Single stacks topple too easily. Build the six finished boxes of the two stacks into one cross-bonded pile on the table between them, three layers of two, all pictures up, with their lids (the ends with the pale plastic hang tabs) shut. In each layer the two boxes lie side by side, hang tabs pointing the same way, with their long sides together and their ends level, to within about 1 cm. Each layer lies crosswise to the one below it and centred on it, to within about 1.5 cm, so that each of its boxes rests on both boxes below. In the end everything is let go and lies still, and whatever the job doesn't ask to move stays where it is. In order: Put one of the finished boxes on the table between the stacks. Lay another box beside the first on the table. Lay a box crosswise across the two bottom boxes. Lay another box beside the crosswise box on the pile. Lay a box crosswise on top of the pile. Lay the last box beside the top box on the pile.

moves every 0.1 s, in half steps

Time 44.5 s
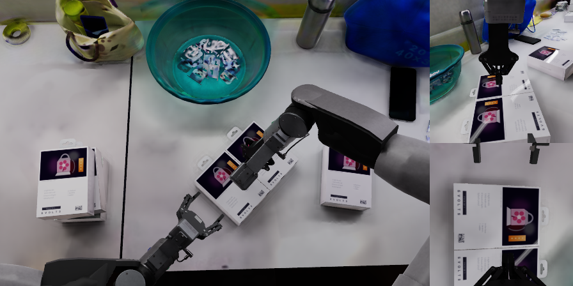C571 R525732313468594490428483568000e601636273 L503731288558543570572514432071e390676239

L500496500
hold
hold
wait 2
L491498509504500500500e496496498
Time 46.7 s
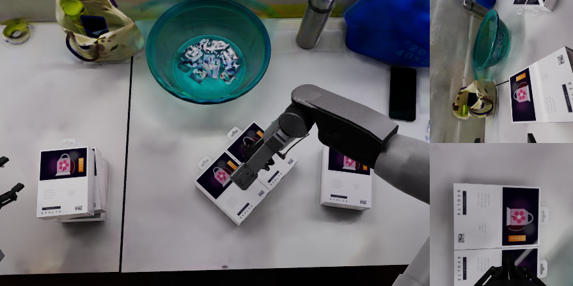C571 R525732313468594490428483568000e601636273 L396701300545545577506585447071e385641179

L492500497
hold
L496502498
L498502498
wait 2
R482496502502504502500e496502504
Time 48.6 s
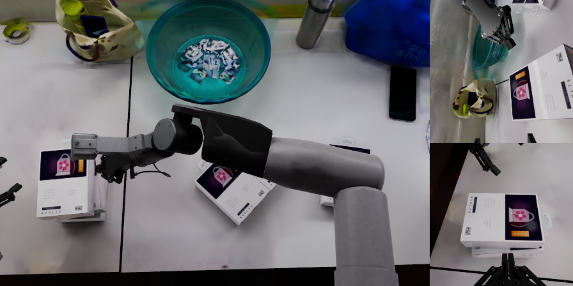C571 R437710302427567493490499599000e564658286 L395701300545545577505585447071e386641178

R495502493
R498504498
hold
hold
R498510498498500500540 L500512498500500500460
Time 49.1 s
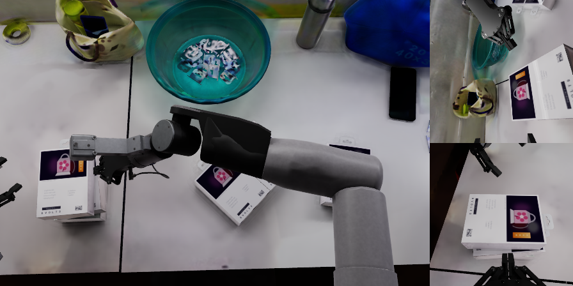C571 R437710302426567493490500599004e563659286 L395701299545545577505585447065e386641178

R498516498498500500540 L502524496500500498460
R496520498500500500540 L504530498500500498460
R496522498500500500540 L504530498500500500460
R496522498500500500528 L504528498500500500472
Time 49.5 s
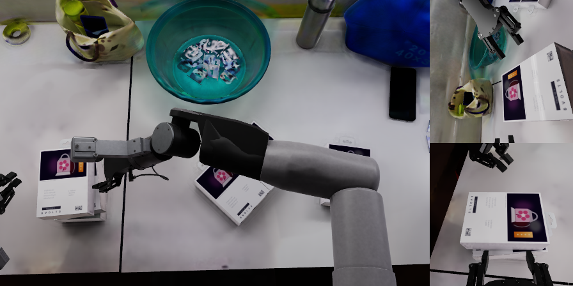C571 R436713302426567492490500599062e563661285 L395707299545545577506585447006e385642180

R498522498500500500515 L504528500500500500488
R498520496 L504530500e492494519
R498520498 L504530498e492492521
R496522498 L502534496
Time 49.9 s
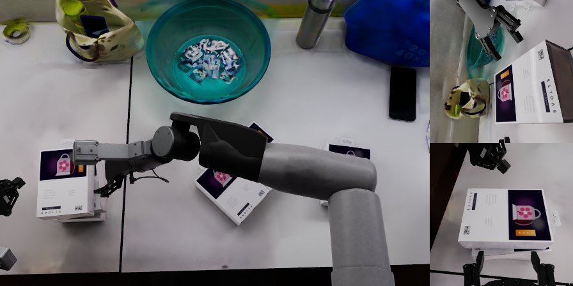C571 R436716301426567492490500599070e562662285 L396712298545544578506585448000e384641182

R496522498 L502532496
R496526498 L504532498
R494530499 L504532500
R492532499 L506530501
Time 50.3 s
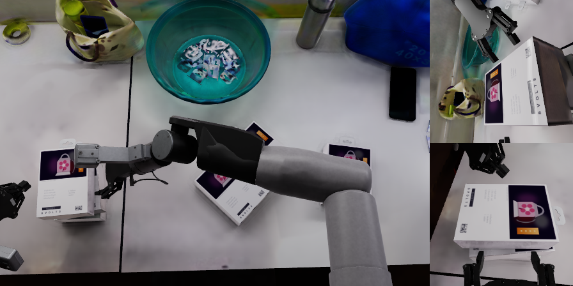C571 R435721301426567492490500599070e561665285 L397719298545545577506585447000e382642186

R492532497 L506530501
R490530497 L506528503
R488530497 L506528503
R490520497 L506518501
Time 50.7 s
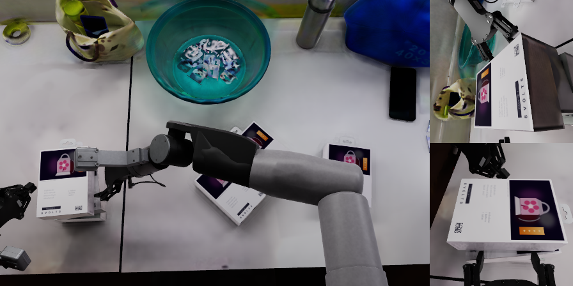C571 R433727301426567492490500599070e558667284 L398724298545545577506585447000e381643189

R490512497 L506510501
R488506499 L506504503
R490506499 L508502503
R492504499 L508500501
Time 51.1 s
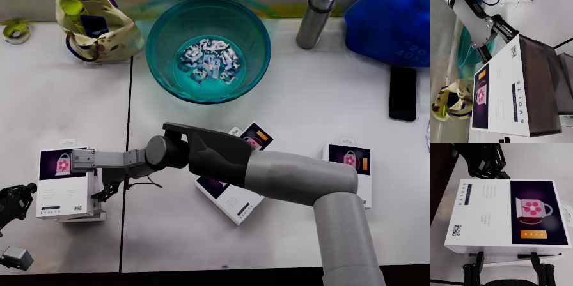C571 R431728301426567492490500599070e556667284 L398725298544545577506585447000e381643189

R490498497500498502500 L518500500500504498500
R487494493 L526498501e497494510
R491496493 L522498500500504498500
R489494491500498504500 L526496501500506496500
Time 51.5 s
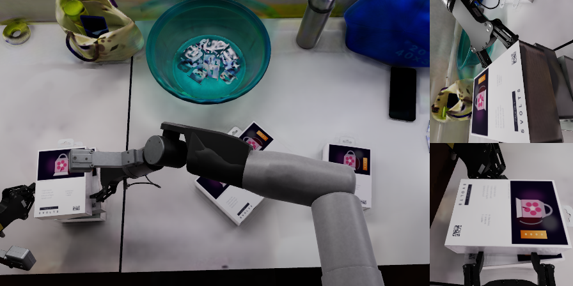C571 R430727300426567492490500599070e555668284 L399725298544545577506585447000e381642190

R485490488 L534496500500508496500
R483490488 L536494500500508496500
R485480488 L536486500500508496500
R485472488 L536476500501508494500
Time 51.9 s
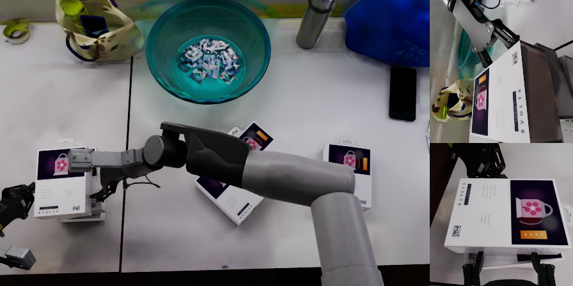C571 R430727300426567492490501599070e555667284 L399724298544545577506585447000e381642189

R485446488 L534454500501510494500
R485424490499498506500e504484504 L534434500503510494500
R485438492501498506500e502490502 L534450502504508496500
R485466490501496506500 L534478502502508496500
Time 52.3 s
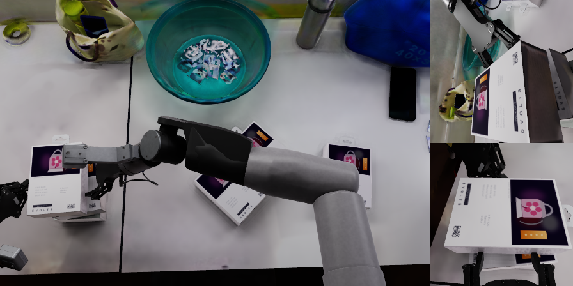C571 R430720300427567492490501600070e556665284 L399717298544545577506585447000e383640185

R487482491501496506500 L536492500500508496500
R487482491499498506500 L534492502501508494500
R485484490499498506500 L534492500501508494500
R485484488499496506500 L534494500500510496500
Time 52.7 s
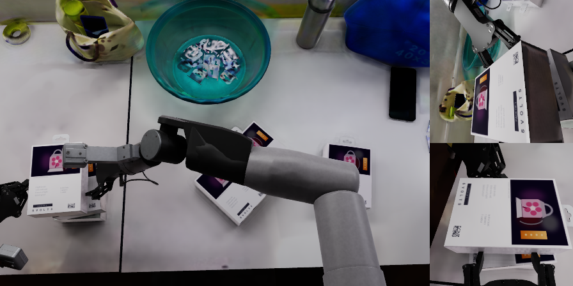C571 R430720300427567492490501599070e556665284 L399716298544545577506584447000e383640185

R485484488499496506500 L534494500502510496500
R485484490501498506500 L534492500502508496500
R485484488501498506500 L534494500501508494500
R485484488501496506500 L534494500501508494500
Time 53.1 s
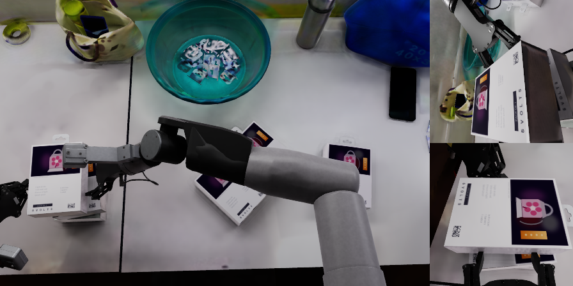C571 R430720300426567492490501600070e556665284 L399716298544545578506585447000e383640185

R485484488499496506500 L534494500500508496500
R485484488 L534496500500508496500
R485484488 L534494500500508496500
R485484488 L534494500500508496500
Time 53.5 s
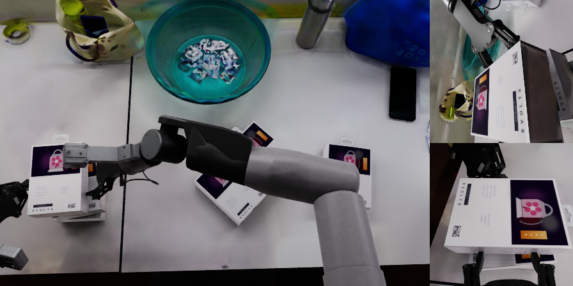C571 R430720300426567492490501599070e556665284 L399716298544545577506585447000e383640184

R485484488 L534494500501508494500
R495478491 L540486502501510494500
R503472492500498504500 L548480503500510496500
R513464495 L556474506502510496500
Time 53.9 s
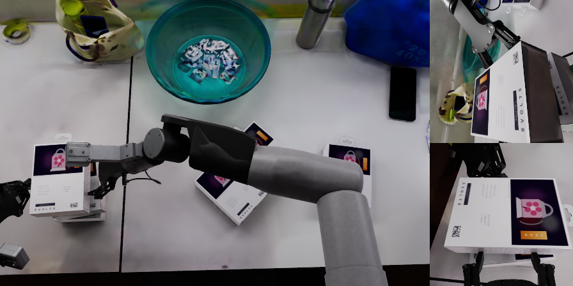C571 R432718301427567492490501599070e559665284 L402715299545546577506584446000e383640184

R514460497502500504500 L559470508502510496500
R532450501502502504500 L575458512502512496500
R548438505502502504500 L591446516502512496500
R540450504502502504500 L583458515502512496500
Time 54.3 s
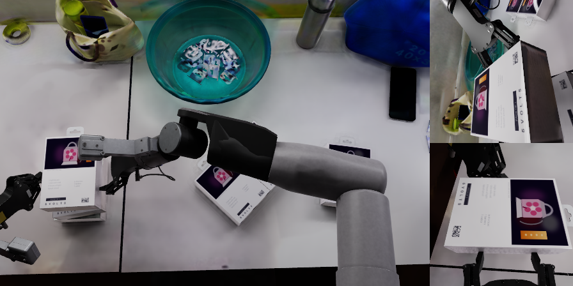C571 R441712303427568494493501600070e567662285 L411709301547546576504584446000e384639183

R524470501502502504500 L567476509504514496500
R516480498500502504500 L562486507502514496500
R516480498500504502500 L562486507500512496500
R518480498 L562486507502512496500
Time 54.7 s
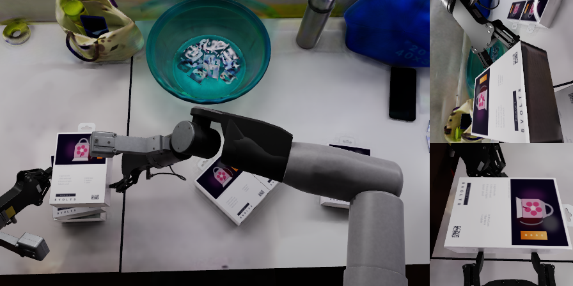C571 R447710303428569496496501600070e573661284 L417707303549546574503584446000e383640184

R512482499502502504500 L556488504502512496500e492496519
R510486499502502504500 L556494506500514496500e491498525
R512490497502504502500 L558502504500514496500
R514494497502504502500 L560502504500514496500
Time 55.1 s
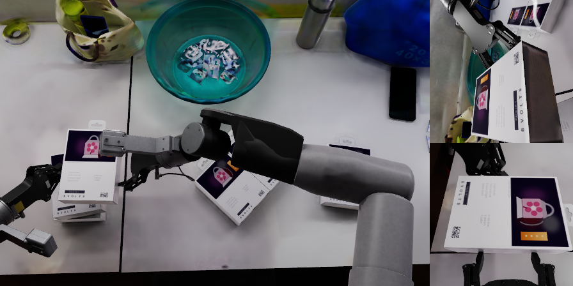C571 R452711305428570500500501600070e577661283 L422707306552545573501585447000e382640187

R515492496500504504500 L560504502500514496500
R517494496500504504500 L562504503500516496500
R513494495500504502500 L556502500500514496500
R510492497502504502500 L554502500498514496500
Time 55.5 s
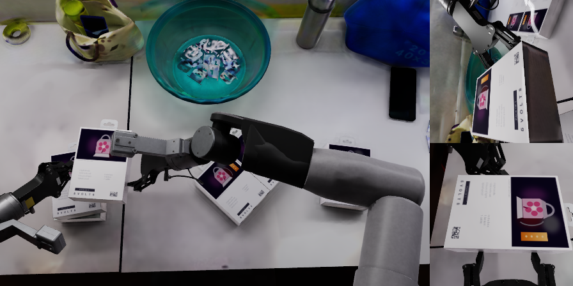C571 R457712305429571502504501600070e581662282 L426708307555545570498585447000e381641191

R512490497502504504500 L556504502498514496500
R514492499502506504500 L560504502500516496500
R514492499500506502500 L558504502500516496500
R512490499500506502500 L558504500500516496500
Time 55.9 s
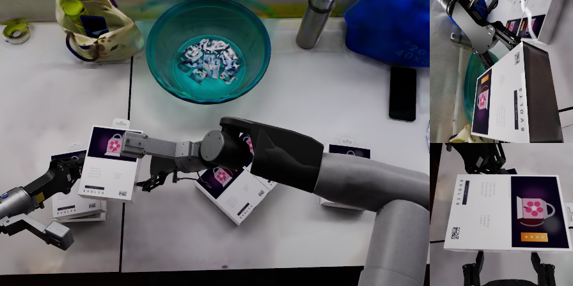C571 R462714305431572505509501600070e586663280 L432710309559545567496585447000e379642195

R508488499502504504500 L552502500500514496500
R508490499502504504500 L554502500498514496500
R510490501502506504500 L556504500498514496500
R512490501502506504500 L558502500500516496500
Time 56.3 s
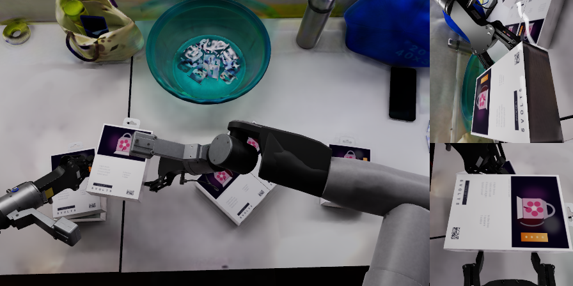C571 R468715306432573509514501599070e590664278 L437711311562545564493585447000e378644201

R512490501502506504500 L559502498500516496500
R514490501502506502500 L559502498500516496500
R508490501502506502500 L555502498500516496500
R508490503502506504500 L555502498498516496500
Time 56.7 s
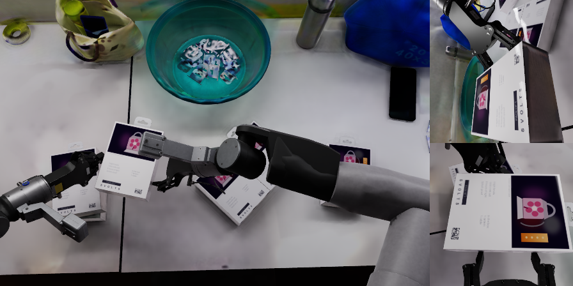C571 R472717306434574512520501598070e593665276 L442713313565545561490585448000e378646206

R510490501502506504500 L557502496498516496500
R512490501502506502500 L559502496501516494500
R512490503502506502500 L559502496500518496500
R512492503502506504500 L559504494498518496500
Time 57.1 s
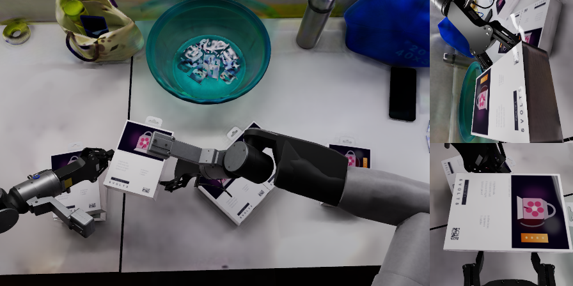C571 R477718307437576516525501597070e597665274 L448715315568545557487585448000e378648211

R508490503502506504500 L555500494498516496500
R508490503502506504500 L555500494500516496500
R510490505502506502500 L557500496500516496500
R512490505502508502500 L559500494499516494500
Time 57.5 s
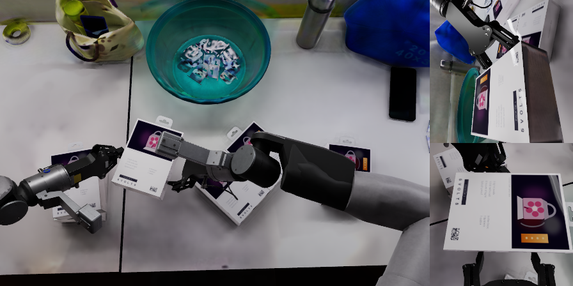C571 R482720307439577518530501595070e600666271 L453716317571545554485585449000e378649217

R512490505504508502500 L557500494499518494500
R512490505504508502500 L559500492498518496500
R508490505502506504500e513488495 L553500492500516496500
R507488507502506504500e513486495 L553500494500516496500
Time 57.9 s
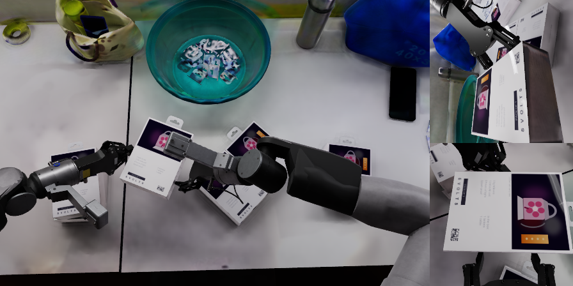C571 R487721307441578521535501594070e602666269 L458717319574545550482585450000e379651222

R509488509504506502500 L555502494498516496500
R511490509504506502500 L557502492498516496500
R511492507502508502500 L559500490498518496500
R511494507502508502500 L559500490498518496500
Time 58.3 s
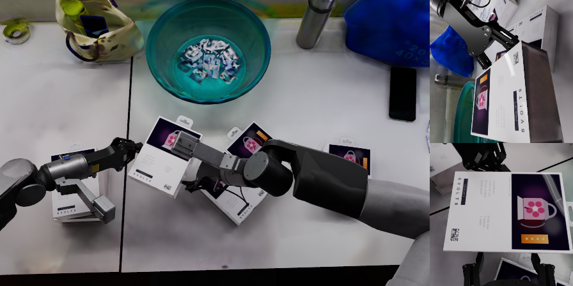C571 R491722308444579524540501592070e605665267 L463719321577545545479584451000e380653228

R507490509504506504500 L553498490500516496500
R507488509504506504500 L553498490500516496500
R509488509502508504500 L555498490498516496500
R511488511502508504500 L557500492498516496500
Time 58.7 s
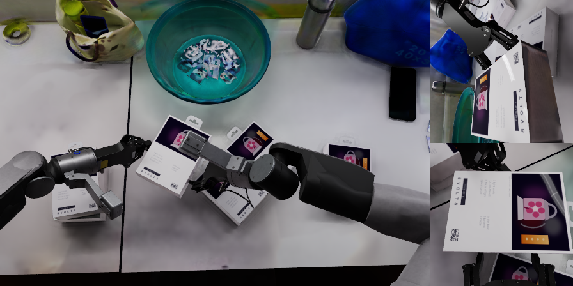C571 R495724308446580526544501590070e607665265 L468720323578546542477584452000e381654233

R511490511504508502500e511486493 L557500490499516494500
R511490511504508502500e511486495 L557500490499518494500
R507488511504506502500 L552500487498516496500
R507488513504506504500 L552500487500514496500
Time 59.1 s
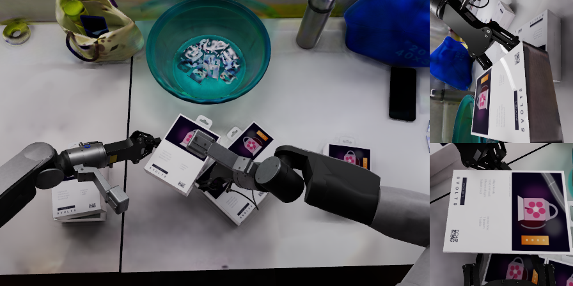C571 R500725309449581528549501587070e610664264 L473722325581545537474585453000e384656239

R509488511504506504500 L554502488498514496500
R513490511504508502500 L558502488498516496500
R511492511504508502500 L556502488498516496500
R511492513504506504500 L556502486498516496500
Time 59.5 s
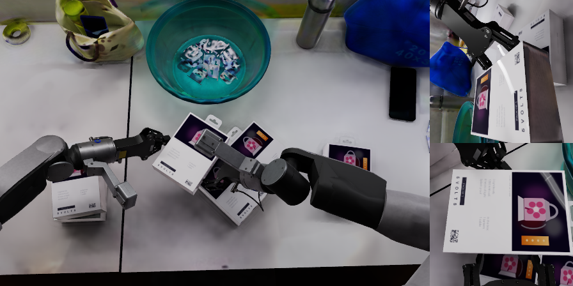C571 R505727309452582530553500585070e612664261 L479723327583545534472585455000e387658244

R507490511504506504500 L552502485498514496500
R507490513504506504500 L552502485498514496500
R509490513504506504500 L552504485498516496500
R511490513504506504500 L554504486498516496500
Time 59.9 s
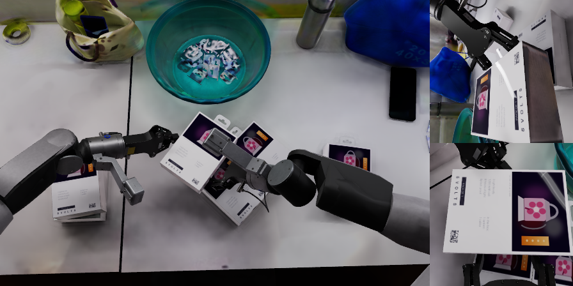C571 R509728310454583532557500582070e614663259 L484724328584545530470585456000e390659249

R511490513504508502500 L556502486498516496500
R511490513502508502500 L556502484498514496500
R509490513504506504500 L550502483498514498500
R508490515504504504500 L552502483496514496500
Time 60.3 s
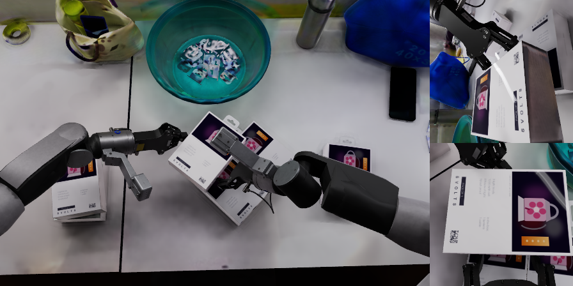C571 R513729310456584533560501580070e616663257 L489726330585545526468585457000e393661253

R510490517504504504500 L554502484496514496500
R512492515504506502500 L556502484498514496500
R512492515504506502500 L556502484498514496500
R512492515504506504500 L556502482498514496500
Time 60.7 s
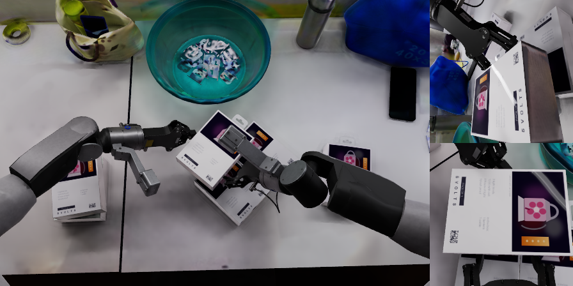C571 R518730311458584533563500578070e617662255 L494727332586545524467585458000e397662257

R508492515504506504500 L552500481498514496500
R510492515504504502500 L552500479496514496500
R510492515506504505500 L552502481496512496500
R510492515506504505500 L552502481498512496500
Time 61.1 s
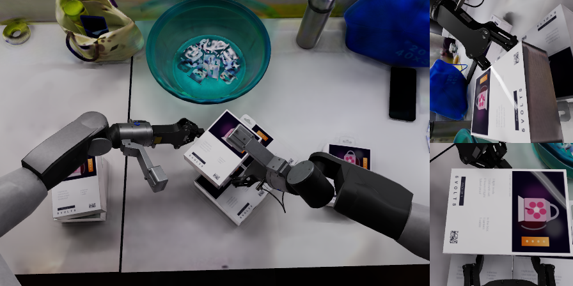C571 R522732312459585534565501576070e619662252 L499728333587545521465585459000e401664261

R508490515504504504500 L550502479498512496500
R506490515504504502500 L546500479498512496500
R504490517506502503500 L546498479496512496500
R504490515506502503500 L545498477497512494500
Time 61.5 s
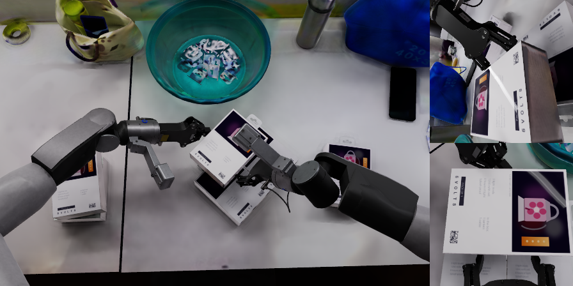C571 R526733313461585535567500574070e620661250 L503730334587545519464585460000e404665264

R503490514504502504500 L543498476499510494500
R495492514504502504500 L535504476498510496500
R490494515506502505500 L531506475498508496500
R487496513506500505500 L527506475496508496500
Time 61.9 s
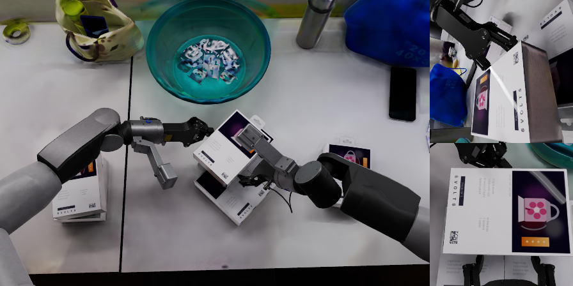C571 R527734313462585535568500574070e621661250 L505731335588545518465585461000e406666265

R487496513506500505500 L527506475496508496500
R487494513506500505500 L527506473496508496500
R487492513506500505500 L527504473498508496500
R487492513506500505500 L525504472498508498500
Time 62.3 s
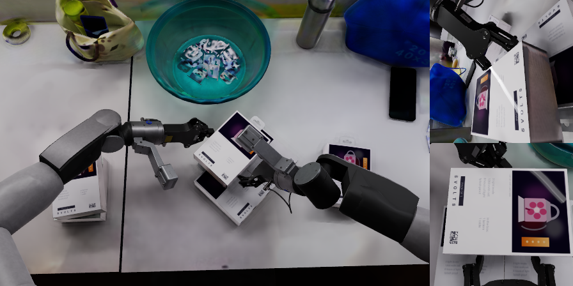C571 R527736313462585535568500573070e621662250 L505733335588545518465585461000e407667265

R487492513506500505500 L525504474496508498500
R487492513506500505500 L527506475496508496500
R485494512506500505500 L525508472496508496500
R485494512506498505500 L525508472498508498500
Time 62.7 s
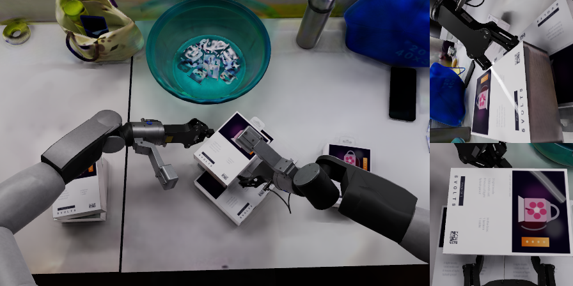C571 R527737313462585535568500573070e620662250 L505734335588545518465585460000e407668265

R487492513506498505500 L525506472498510498500
R487492513506500505500 L527506473496508496500
R485492512506500505500 L525506472496508496500
R485494512506500505500 L525508472496508496500
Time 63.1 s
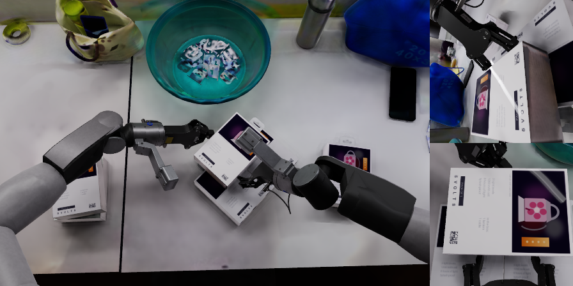C571 R527739313462585535568500574070e620662250 L505736335588545518465585461000e408668265

R485492512505500507500 L525506472496508496500
R485488510506500505500 L527502473496508498500
R487486511506500505500 L527498471498510498500
R487486511504500504500 L527498471498510496500
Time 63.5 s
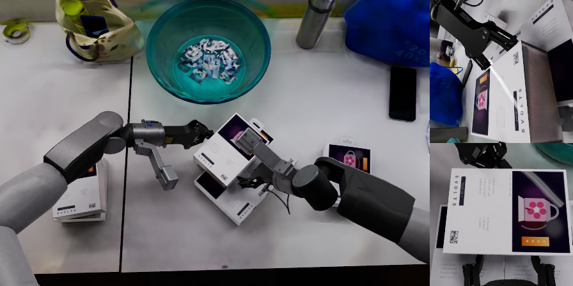C571 R527739313461585536568500573070e620663250 L505736335587545518464585461000e408669266

R487486513504500504500 L527496473498508496500
R489486513506498505500 L527496473496508496500
R489486513506498505500 L527498471496508496500
R487486511506500505500 L529496471496508496500
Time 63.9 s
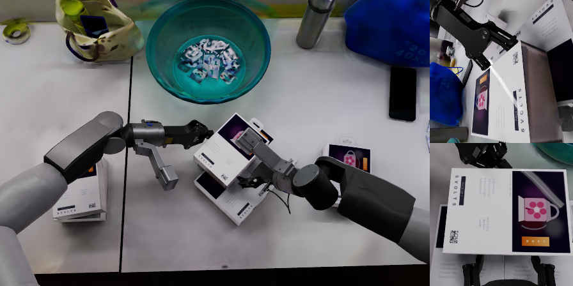C571 R527740313461585535568500574071e620663250 L505736335587545518465585460000e408669266

R487484511 L529496471496508496500
R487484511 L527496471498510496500
R487484511 L527496471498510496500
R487484511 L527496471496508496500
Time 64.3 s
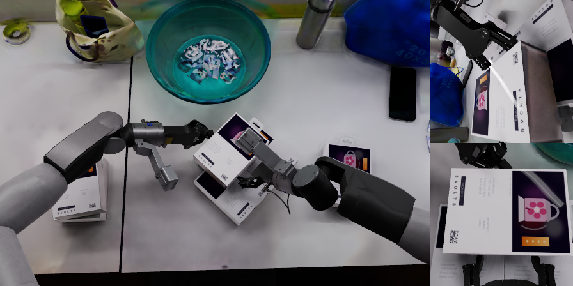C571 R527740313461585536568500574071e620663250 L505736335587545518464585461000e408669266

R487484511 L527496473496508496500
R487484511 L527498471496508496500
R487484511 L527498471496508496500
R491490509502500502500 L520498480498506498500
R493496505 L511498487498504498500
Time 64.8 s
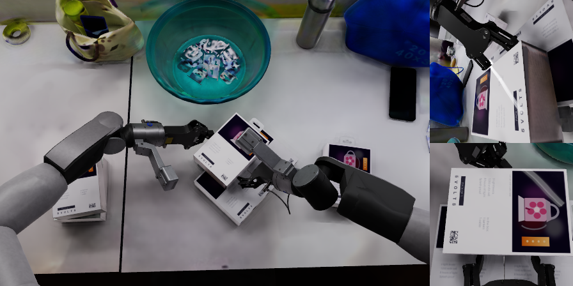C571 R527740313461585535568500574071e620663250 L505736335588545518465585460000e408669266

R498498502500498502500 L504496496500502498500
R502502496 L498496504500500500500
R509494493 L493488509
R515488488 L489482513
